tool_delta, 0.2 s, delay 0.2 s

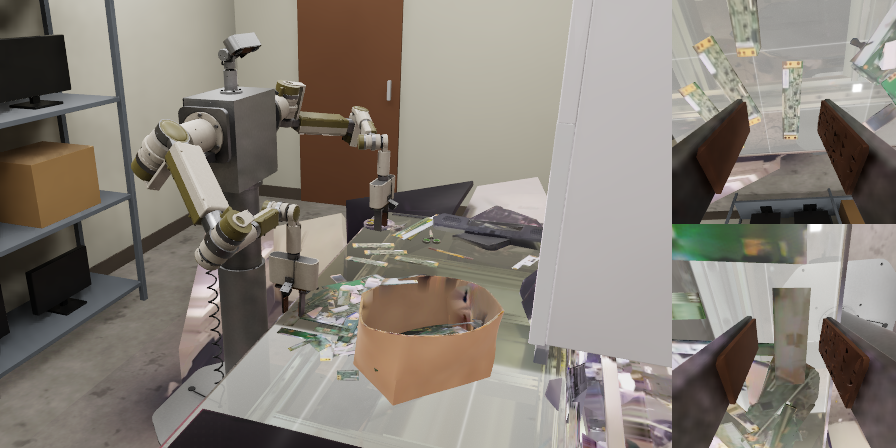R -125 866 1641, -3 100 -1, -91 -2 42, 45. L 159 761 2080, -2 100 1, -42 0 -91, 50. Camera 906, 0 34 94, 100 0 0

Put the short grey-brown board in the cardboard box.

R500501506501498499499 L500500500500500500501
